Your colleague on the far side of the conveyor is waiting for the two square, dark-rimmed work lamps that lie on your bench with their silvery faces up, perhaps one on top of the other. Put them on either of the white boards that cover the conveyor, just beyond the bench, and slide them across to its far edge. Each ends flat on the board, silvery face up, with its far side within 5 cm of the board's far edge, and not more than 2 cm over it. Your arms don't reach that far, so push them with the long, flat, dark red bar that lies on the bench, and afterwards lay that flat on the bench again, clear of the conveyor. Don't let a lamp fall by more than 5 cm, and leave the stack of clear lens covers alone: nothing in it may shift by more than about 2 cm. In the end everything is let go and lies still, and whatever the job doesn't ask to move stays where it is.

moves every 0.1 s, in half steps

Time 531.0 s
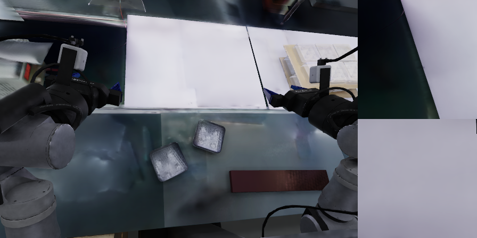C566 R603619331484558580598499521104e619615227 L466618323514556582599500483103e463607210

R485526503511500502500
R471550507521500505500
R466570499517500508500e505496407
R466568496519498507500e527490422
R466572492519494504500
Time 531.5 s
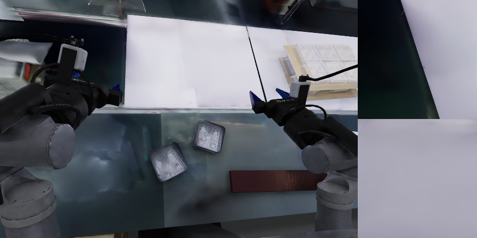C566 R596630333480540590598500522104e620614209 L466618323514556582599500483103e463607210

R473560492514494503500
R479550483508488502500
R475546473507480503500e582478486
R483546461500472500500e619464497
R485536452496464498500
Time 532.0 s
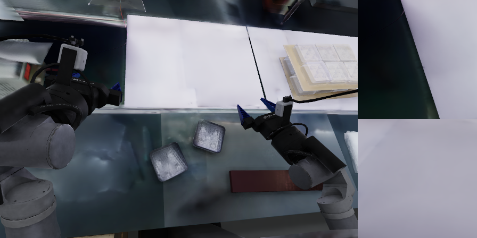C566 R589641327463533587592501539104e636608204 L466618323514556582599500483103e463607210

R491526451495464496500
R490526449494464494500
R488524453497462495500
R489524452497462495500
R491526451496464493500
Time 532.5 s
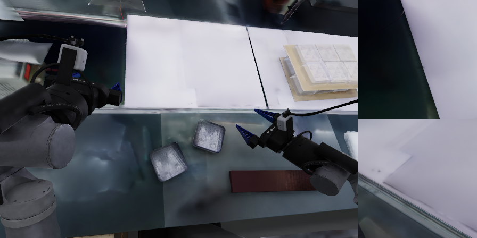C566 R587647314438538568574501567104e664588218 L466618323514556582599500483103e463607210

R488526450496464493500
R490526449497462495500
R491526451497462495500
R493526454497466492500
R493522461498470494500
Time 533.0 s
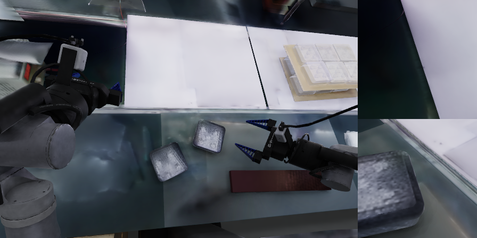C566 R584653302422542546551501586104e671570240 L466618323514556582599500483103e463607210

R495516472498476497500
R498516482499482496500
R497516488501486497500
R493514490499488498500
R493510493499490498500
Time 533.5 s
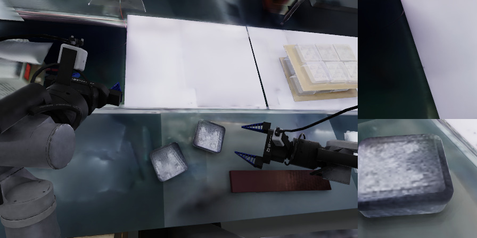C566 R583657296416545531536501593104e669567248 L466618323514556582599500483103e463607210

R494508494502492499500
R494508492502494499500
R494508492500492500500
R494508494500492500500
R496506498
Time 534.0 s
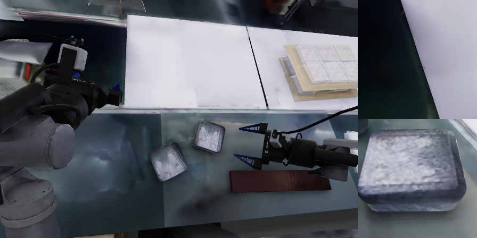C566 R582660295415546527530500595104e667568251 L466618323514556582599500483103e463607210

R498502497
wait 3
R486526500501498504500
R473554499503498508500
R476556500502500506500
R481546503
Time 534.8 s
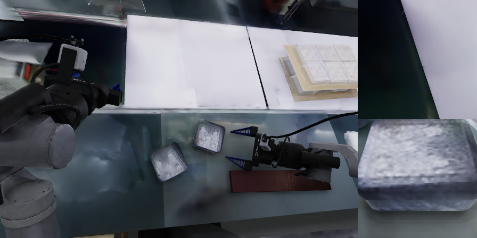C566 R576669294413542526529501596104e662578252 L466618323514556582599500483103e463607210

R481530508
R480520506
R478512510
R473508511
R468502514
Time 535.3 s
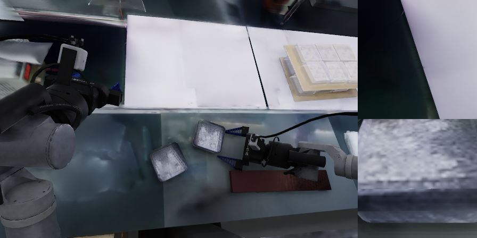C566 R571673295413542526529501596104e658583253 L466618323514556582599500483103e463607210

R467498515
R467496515
R466496513
R466498513
R466496513
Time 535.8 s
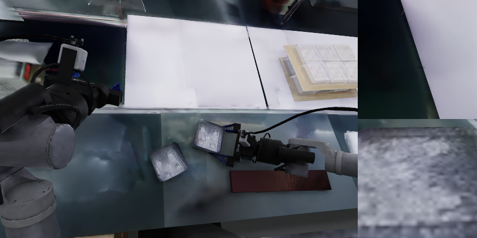C566 R562673298413542526529500596104e654586255 L466618323514556582599500483103e463607210

R480496509
R492496506
R496496505501500502460
R496496505501500502460
R498496504501500502460
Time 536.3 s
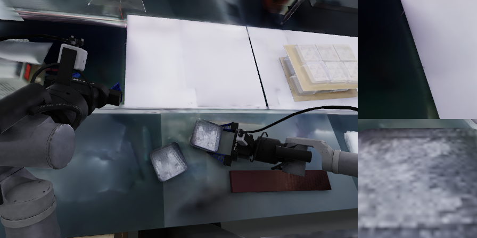C566 R561673299413542526529500596104e653586256 L466618323514556582599500483103e463607210

R498496501
R498498501
R497488499
R499478498
R501464502
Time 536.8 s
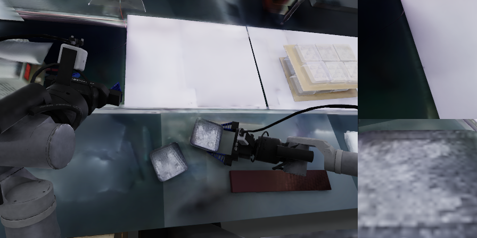C566 R560670299413541526529500596104e654584256 L466618323514556582599500483103e463607210

R502456503
R499448503
R501448502
R500468500
R500490500
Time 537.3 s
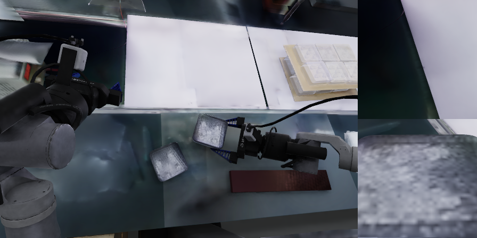C566 R560660299413541526529500596104e659578256 L466618323514556582599500483103e463607210

hold
hold
hold
hold
hold
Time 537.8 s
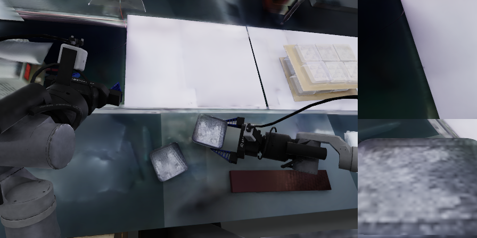C566 R560660299413541526529500596104e659578256 L466618323514556582599500483103e463607210

hold
hold
hold
hold
hold
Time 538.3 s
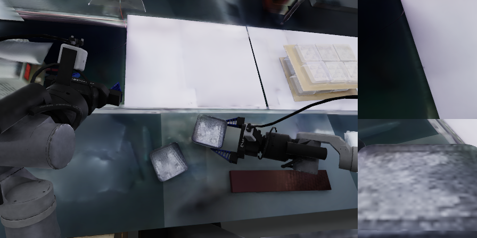C566 R560660299413541526529500596104e659578256 L466618323514556582599500483103e463607210

hold
hold
hold
hold
hold
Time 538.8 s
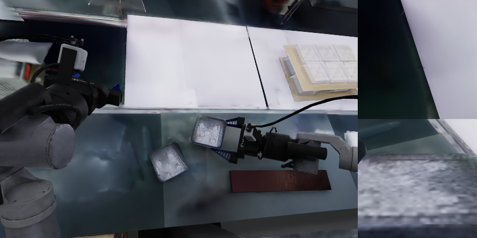C566 R560660299413541526529500596104e659578256 L466618323514556582599500483103e463607210

hold
hold
hold
hold
hold
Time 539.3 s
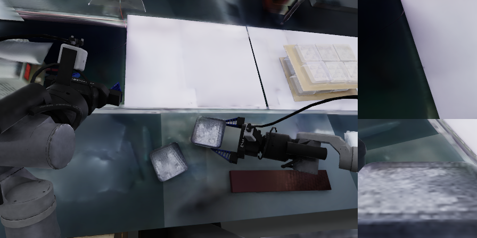C566 R560660299413541526529500596104e659578255 L466618323514556582599500483103e463607210

hold
R516498528500514500490
R531498554500528500490
R527498544498524501490
R525496541499522503490
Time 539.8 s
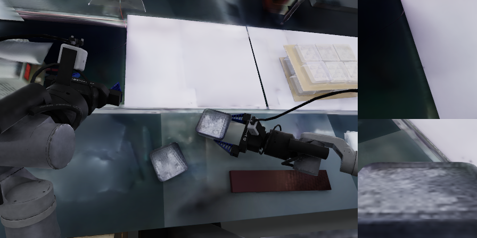C566 R566660307417542538542501591104e661580251 L466618323514556582599500483103e463607210

R530496555501528502490
R525498544500522500490
R523496542499522503490
R530494555501530502490
R525496544501524502490
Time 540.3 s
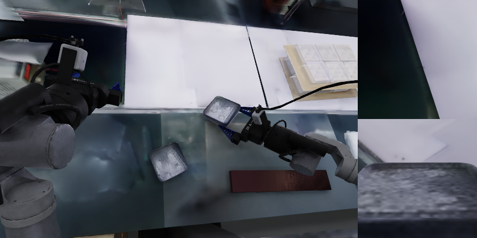C566 R574660320429542557562499578104e661588241 L466618323514556582599500483103e463607210

R525494544499524503490
R531498556500528500490
R525496544501522502490
R527496544501524502490
R534498554501530502490
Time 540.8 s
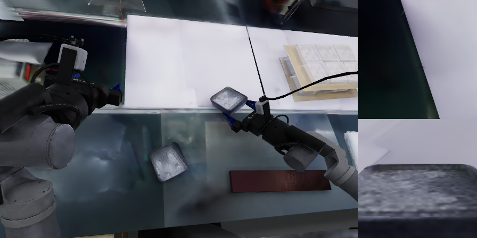C566 R581660332443542571578500563104e655597233 L466618323514556582599500483103e463607210

R526496543501522502490
R529498543500524500490
R536500553500530500490
R525498541501522502490
R531498542501524502490
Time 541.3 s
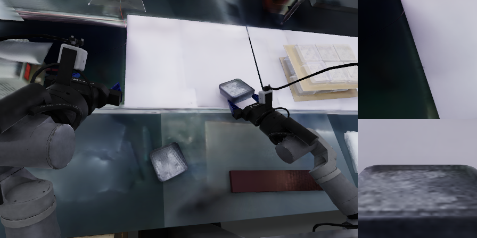C566 R591660345463541583591500541103e641607229 L466618323514556582599500483103e463607210

R536500553501530502490
R524498539501522502490
R526498543501522502490
R532500555501530502490
R523510549501524502490
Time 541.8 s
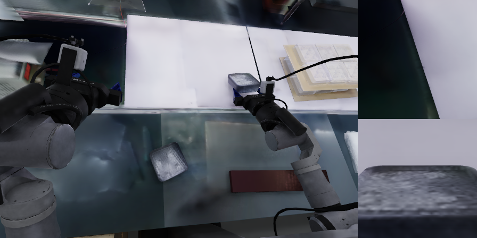C566 R599662357483541590598500518103e624613231 L466618323514556582599500483103e463607210

R512522535501514502490
R504534524
R496542515e493494529
R496542505e500494522
R494534502
